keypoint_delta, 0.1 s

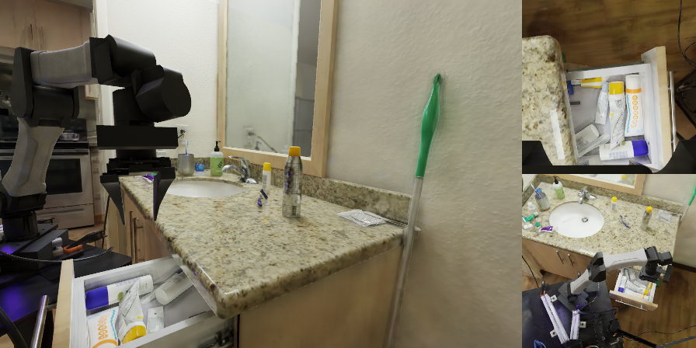R -202 144 422, 11 98 -18, -88 1 -48, 45. Camera 226, 1 15 99, 100 -4 0

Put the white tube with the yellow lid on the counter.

R500507499495504509486502506
